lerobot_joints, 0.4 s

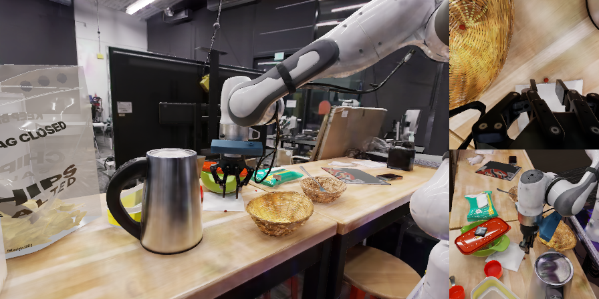R joints -23 -4 44 -126 3 125 59, 493 191 69, 0 1 -100, 65 76 1, 34. Camera -21 618 323, 78 -60 -17, -61 -79 4
{"j1.pos": -23.2, "j2.pos": -3.6, "j3.pos": 43.8, "j4.pos": -125.8, "j5.pos": 3.1, "j6.pos": 124.7, "j7.pos": 58.9, "grip.pos": 38}

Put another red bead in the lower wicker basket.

{"j1.pos": -23.0, "j2.pos": 4.2, "j3.pos": 44.1, "j4.pos": -124.1, "j5.pos": -4.4, "j6.pos": 128.2, "j7.pos": 64.1, "grip.pos": 38}
